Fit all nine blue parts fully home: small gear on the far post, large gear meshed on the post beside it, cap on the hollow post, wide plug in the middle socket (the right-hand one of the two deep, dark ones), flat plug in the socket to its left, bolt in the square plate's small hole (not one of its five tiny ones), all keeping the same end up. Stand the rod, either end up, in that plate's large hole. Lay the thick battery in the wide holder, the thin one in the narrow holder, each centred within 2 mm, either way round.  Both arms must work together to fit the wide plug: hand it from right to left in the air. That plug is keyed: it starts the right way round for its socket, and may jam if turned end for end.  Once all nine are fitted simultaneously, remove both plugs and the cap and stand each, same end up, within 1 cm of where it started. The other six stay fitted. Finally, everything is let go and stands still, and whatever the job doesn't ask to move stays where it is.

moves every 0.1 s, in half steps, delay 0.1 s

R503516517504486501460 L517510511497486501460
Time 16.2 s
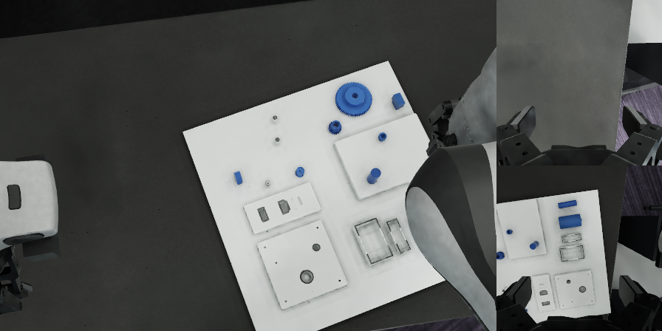C572 R557680303502600497522497402085e581593189 L435676284498600503518503402085e458593165

R504532534509470504460 L533520522496472502460
R507550548513458506460 L549528535494460501460
R511564553511452505460 L558538543493456500463
R512572554512448503472 L559544549493454500478
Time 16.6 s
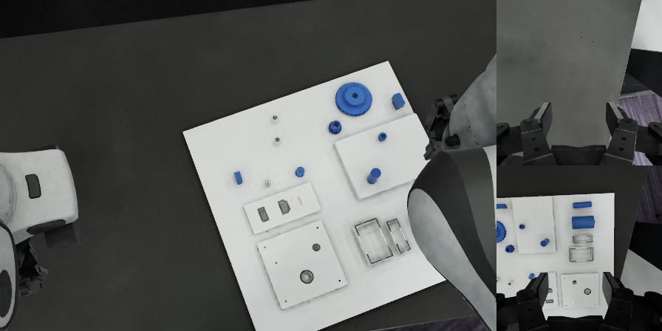C572 R557682307499600503534503406047e581592190 L439677285496600502531503405049e459593167

R511574555511448502486 L557544552491452499487
R508572556511448502500 L556544554491452499500
R508570556511448502500 L556542554492452497500
R507570558512446501500 L556540554492452497500
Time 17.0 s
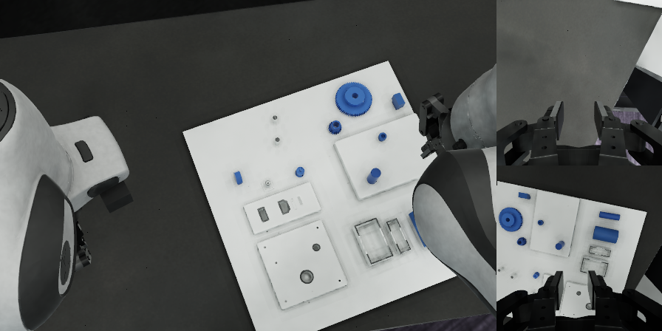C572 R559690315495599510556511418026e583590198 L448682290494600498552502415032e460590175

R510570557512446501500 L557540552492452497500
R510570557513446499500 L557540552492450497500
R510572557513448499500 L559542552492450497500
R510572557512448496500 L559542552491450496500
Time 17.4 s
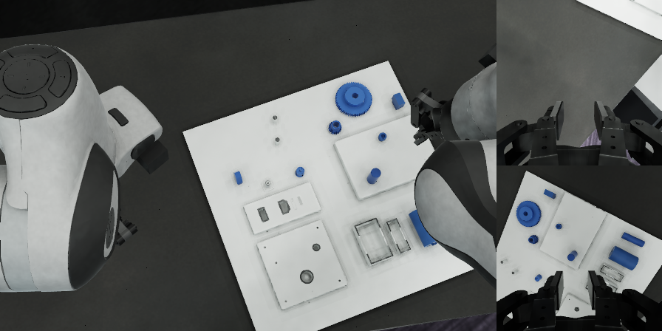C572 R560698324490598516575518436026e584587208 L455687296494600495571501430032e461587185

R507572558513448494500 L559542552491452496500
R505572558512450493500 L561542553491452496500
R505570561513450492500 L561542553493452496500
R507568565512450489500 L563544554493450496500
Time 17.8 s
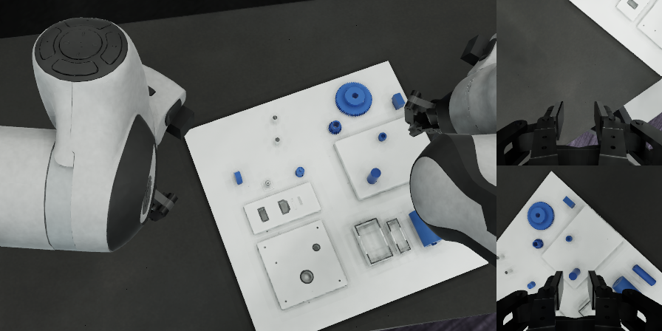C572 R561707331487597521589521459026e583586221 L463691302494599490586500449032e460586196

R511568567513450487500 L564544552493450496500
R511568567513452484500 L562542551491450496500
R512570568514452483500 L562542551491452496500
R514570569515452481500 L562542551492452497500
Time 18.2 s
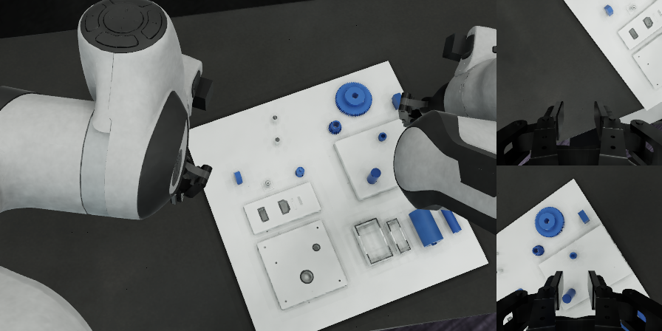C572 R561715339484595525597520484026e579586234 L472696307497599487596499472032e459586206

R516570570516452477500 L561544553492452497500
R518570570517452475500 L559544552491452499500
R518570570517452475500 L557544552493454500500
R514570565514456478500 L553542550493458500500
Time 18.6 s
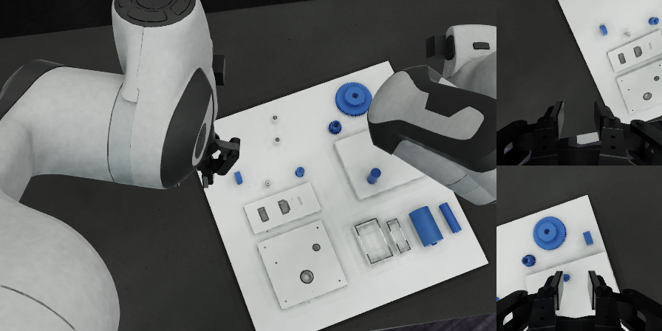C572 R562723347484594531599513510026e569589247 L481701313502599484600498497032e457587217

R514566558512462482500 L547540545494464501500
R516558549510470485500 L539534538494470501500
R515546539506478487500 L531528530496478502500
R510538528504486491500 L528524526496482502500
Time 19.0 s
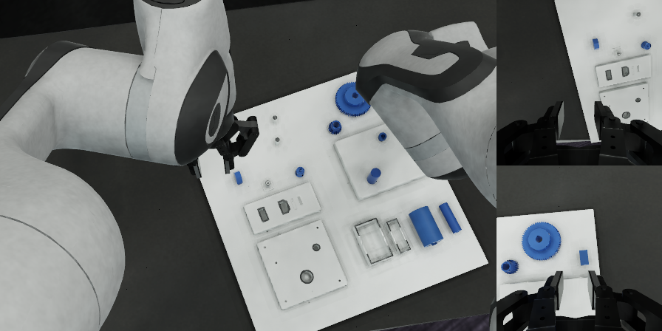C572 R563731354485593534596504529026e561593258 L487705318505598482599498516032e455589226

R508532520503492495500 L525522524498484503500
R504530515503494495500 L523520523498486503500
R507530512502494497500 L523520520498486503500
R507530512501496496500 L522520522498488503500
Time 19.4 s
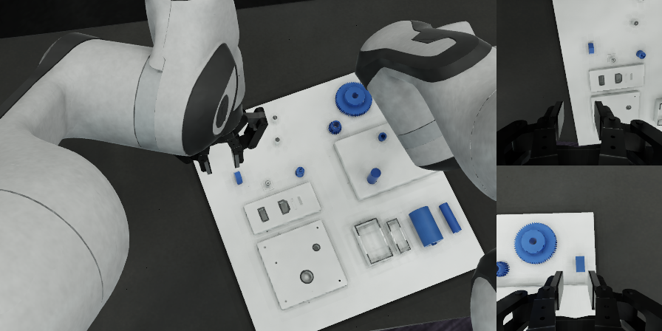C572 R563734356485593535594502534026e560596262 L490706320507598481597498525032e454590230

R507532512 L520522521498488503500
R507532512501496496500 L520522521498488503500
R506526509 L515520517499492502500
R508522510 L510518514
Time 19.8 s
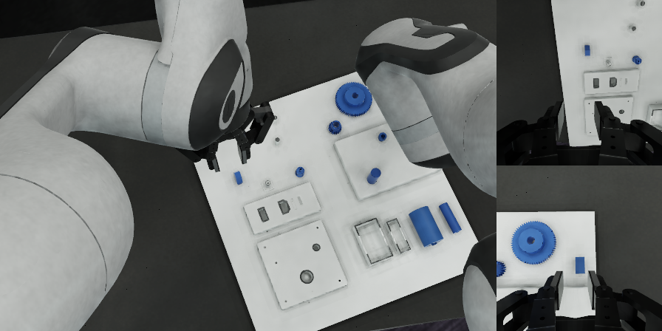C572 R563736357485593534594502535026e560597264 L492707321507598480595499530032e454591232

R509516508 L507516512
R507514507 L505512511
R507512507 L503512509
R506514506 L503512509
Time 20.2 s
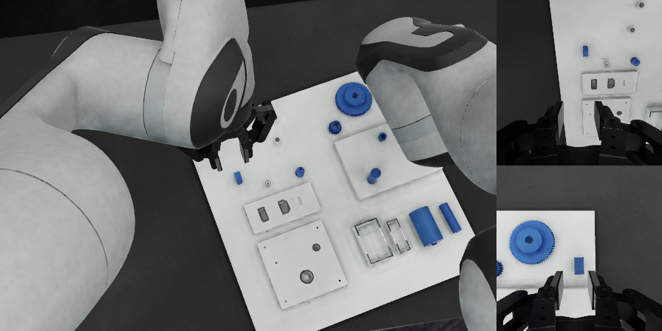C572 R564737357485593534593502536026e559598265 L493708322507598480595499531032e454592233

R506512506 L503512509
R504510505 L503510507
R502506504 L502506504
hold
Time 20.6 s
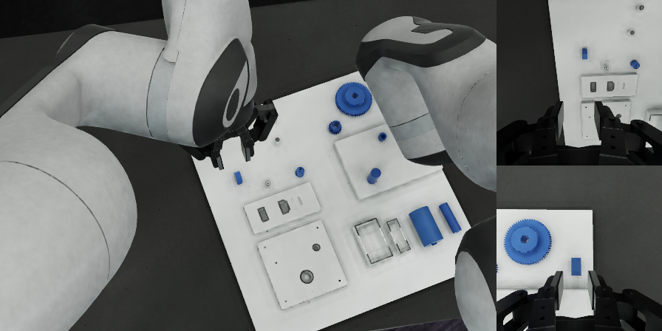C572 R564739358486593534593500536026e559599266 L493710323507598480595500532032e453592235

hold
R498496499 L498496499
R499496497 L498496499
R499496497 L499496497
R499496497 L499496497
R499496497 L498498496
R499496497 L498498496
R499496497 L498498496
R499496497 L498498496
R499508497 L498498496
R498518499502502501500 L498498496
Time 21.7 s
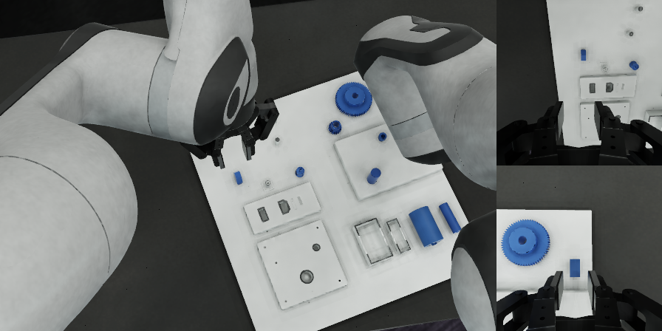C572 R564739358487593534593500536026e559599267 L493710323507598480595500532032e453593236

R498526499 L498498496
R501524503 L498498496
R503526507 L498498496
R503528509 L498498496
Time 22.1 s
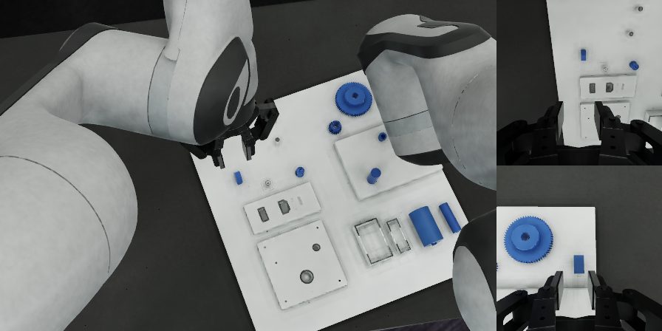C572 R564740357486592535593501535026e559599268 L493710323507598480595500532032e453593236

R503532509 L498498496
R503528509 L498498496
R503528509
R503526509
